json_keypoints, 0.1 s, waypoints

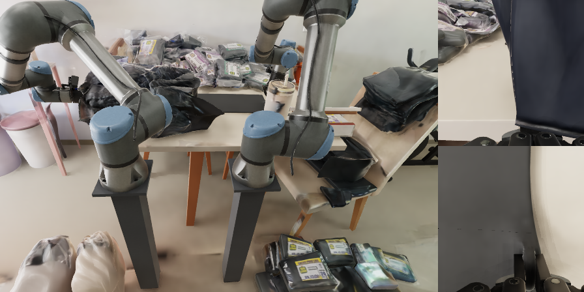R 563 -442 34, 0 10 -99, 0 -99 -10, 9. L 574 419 35, 25 -96 -13, -96 -23 -15, 1. Camera -574 0 574, 79 -12 -60, -10 -99 7
{"right": {"points": [563.3, -454.2, 153.4, 563.5, -427.0, 35.6, 563.5, -456.2, 32.5]}, "left": {"points": [544.7, 534.5, 50.4, 564.3, 416.9, 33.7, 584.1, 421.5, 36.8]}}

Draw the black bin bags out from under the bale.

{"right": {"points": [561.0, -479.9, 151.8, 560.6, -456.5, 33.7, 560.9, -476.7, 31.4]}, "left": {"points": [544.6, 534.4, 53.5, 564.0, 416.7, 37.0, 583.3, 421.1, 40.0]}}
